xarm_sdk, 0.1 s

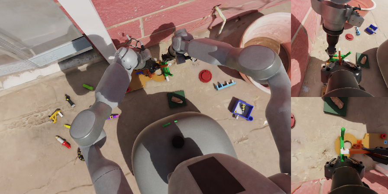R 542 -98 57, 1 20 -98, 2 98 20, 12. L 502 -51 141, -12 -56 -82, -99 -3 16, 8. Camera 312 99 1142, 5 -2 -100, -32 -95 0
right.set_servo_cartesian([541.5, -98.0, 56.7, 168.3, 0.5, 178.7])
right.set_gripper_position(105)
left.set_servo_cartesian([501.7, -50.8, 140.6, 168.9, -33.3, -82.4])
left.set_gripper_position(69)

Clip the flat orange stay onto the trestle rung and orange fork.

right.set_servo_cartesian([541.5, -98.0, 56.7, 168.4, 0.5, 178.7])
right.set_gripper_position(0)
left.set_servo_cartesian([502.9, -49.9, 128.8, 168.7, -32.7, -82.2])
left.set_gripper_position(0)
